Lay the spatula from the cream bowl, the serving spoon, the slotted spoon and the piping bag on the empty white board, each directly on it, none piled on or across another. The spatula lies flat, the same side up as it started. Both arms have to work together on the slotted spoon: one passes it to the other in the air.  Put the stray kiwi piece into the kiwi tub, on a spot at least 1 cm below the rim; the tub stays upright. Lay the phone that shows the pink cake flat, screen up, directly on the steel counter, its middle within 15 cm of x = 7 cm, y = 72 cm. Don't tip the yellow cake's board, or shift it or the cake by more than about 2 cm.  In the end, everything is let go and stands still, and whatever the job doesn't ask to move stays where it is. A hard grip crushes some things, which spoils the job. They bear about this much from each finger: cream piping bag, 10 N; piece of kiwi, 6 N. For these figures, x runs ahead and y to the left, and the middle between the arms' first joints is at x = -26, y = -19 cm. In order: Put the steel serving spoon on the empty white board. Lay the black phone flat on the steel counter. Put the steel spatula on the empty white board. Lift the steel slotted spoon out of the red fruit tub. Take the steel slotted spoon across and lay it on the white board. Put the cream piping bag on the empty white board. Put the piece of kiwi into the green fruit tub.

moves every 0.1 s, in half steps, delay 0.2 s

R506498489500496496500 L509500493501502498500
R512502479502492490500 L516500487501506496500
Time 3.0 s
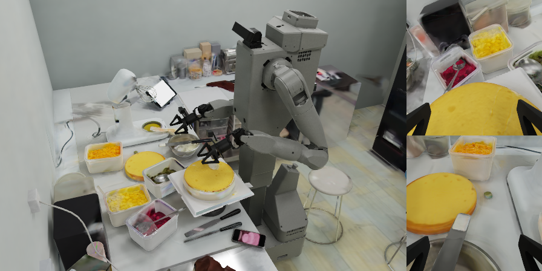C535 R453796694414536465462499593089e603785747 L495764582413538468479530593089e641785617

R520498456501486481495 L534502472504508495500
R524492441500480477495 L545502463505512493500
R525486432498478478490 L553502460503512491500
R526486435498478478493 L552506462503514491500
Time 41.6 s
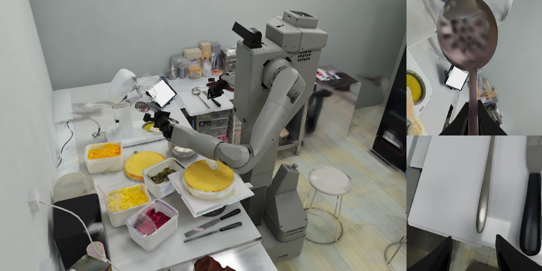C535 R509811816454583532580522556043e631766749 L433757681457498590538409516009e542754565

R461482445484484509500e503486533
R458484440483484511500e502484541
R459482442484482509500
R465482449486484510500
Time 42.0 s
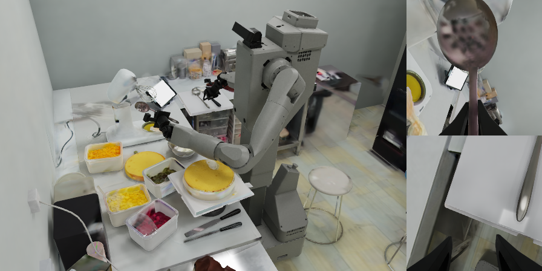C535 R501807804445582517571534562043e631764754 L433757681457498590538409516009e542754565

R466484443483484511500
R463484438481486510500e496492528
R463482438483486511500e495490532
R463478439485484512500
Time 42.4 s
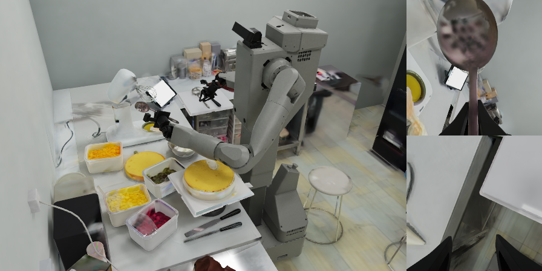C535 R494804793438579501561547564043e631763759 L433757681457498590538409516009e542754565

R470480442485486512500
R471484438483488513500
R470482431480488514500e493500514
R471480434480488514500e493498519
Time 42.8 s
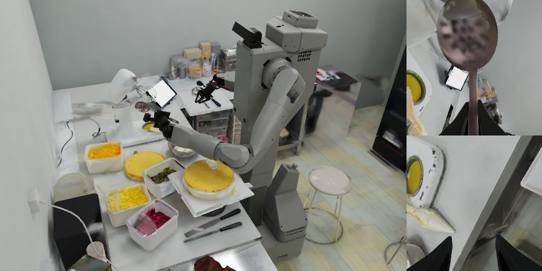C535 R487800781433572486550559564043e629763763 L433757681457498590538409516009e542754565

R474482437484488513500
R477482440484490513500
R479482435482490515500
R478480432482490515500e494504500
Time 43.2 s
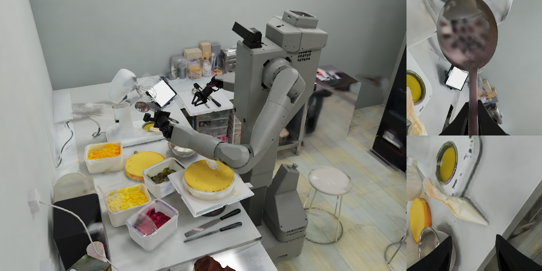C535 R482796767427562470538572558043e628764764 L433757681457498590538409516009e542754565

R480482433484492515500e495502502
R481484436484492515500
R483482436484492515500
R481482436482494515500
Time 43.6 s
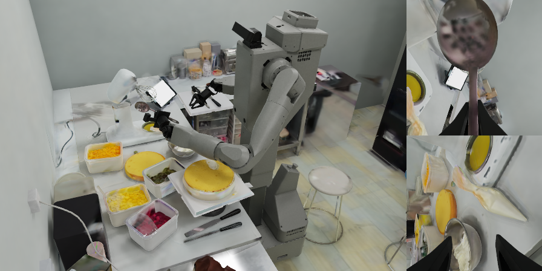C535 R478792752424549458525583550043e627765762 L433757681457498590538409516009e542754565

R480482433481496517505
R482484434481496517505e490510492
R483486436479496516500e491508497
R487488438482496515500
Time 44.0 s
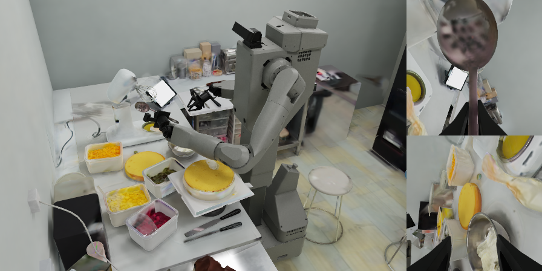C535 R474787738421533448512591539046e625768759 L433757681457498590538409516009e542754565

R483486441484498515500
R484482434481498517500
R484484432480498518500
R486486435480500518500e487516478
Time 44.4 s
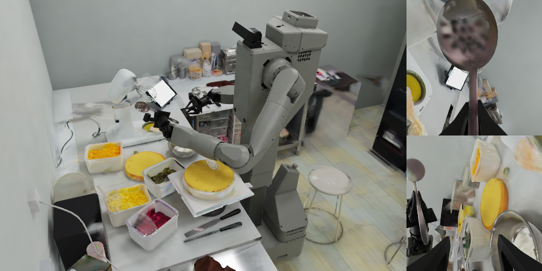C535 R472784724420516442500596527048e624770755 L433757681457498590538409516009e542754565

R487488436479500516500e486514480
R489488436481500517500
R487486436483502517500
R486486433480504518500
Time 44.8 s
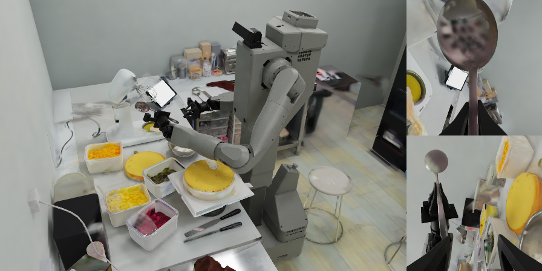C535 R470780710420496440486598512048e621774750 L433757681457498590538409516009e542754565

R487484431480502518500e474518490
R484486434481504517500e469520503
R485486437485500518500
R481486448487502517500
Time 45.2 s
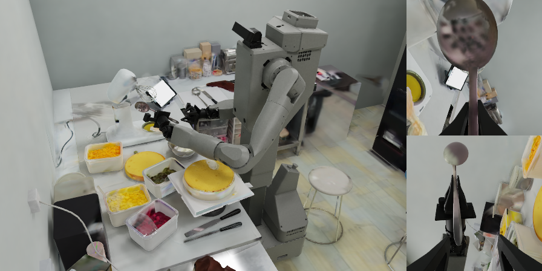C535 R468776698420479444475597500048e619777743 L433757681457498590538409516009e542754565

R485490460492502510500
R486490467493502508500e472514513
R487490472493502508500e470512525
R488498474496500505500
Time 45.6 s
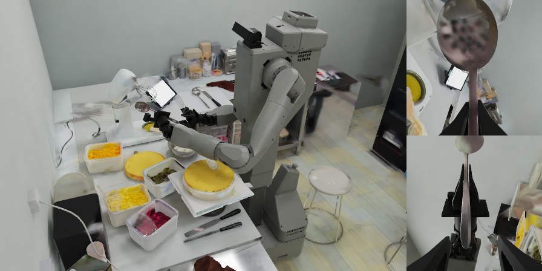C535 R465773686423464447464593491048e612781741 L433757681457498590538409516009e542754565

R487494483496500505500
R492494482e480508508
R493498485497500501500e481506517
R493500491
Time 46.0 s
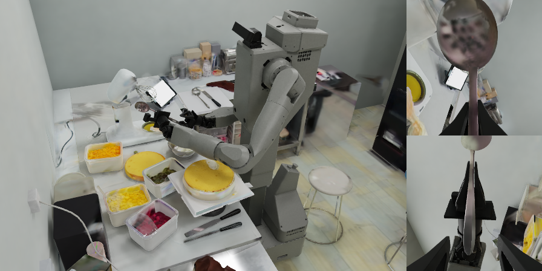C535 R463771683424460449460591488048e608783743 L433757681457498590538409516009e542754565

R487500495501502503500
R488498491
R487496489497500501500e480508508
R493498491e485504512
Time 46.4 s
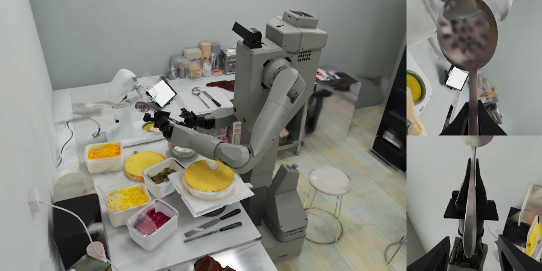C535 R462770680425458450458590487048e605784744 L433757681457498590538409516009e542754565

R497502497
R497504503
R497506501
R497504501
